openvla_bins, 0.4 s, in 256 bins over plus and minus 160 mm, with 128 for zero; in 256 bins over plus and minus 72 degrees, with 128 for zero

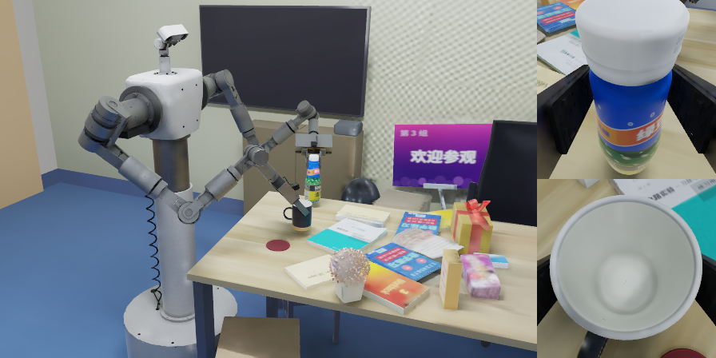R 127 112 1935, 60 65 46, 32 32 -89, 77. L 196 -60 2166, -6 75 -66, -100 -3 5, 48. Camera 877, 0 -94 -34

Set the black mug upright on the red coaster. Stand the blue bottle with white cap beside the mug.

74 149 73 128 128 128 186 118 144 53 129 129 129 116
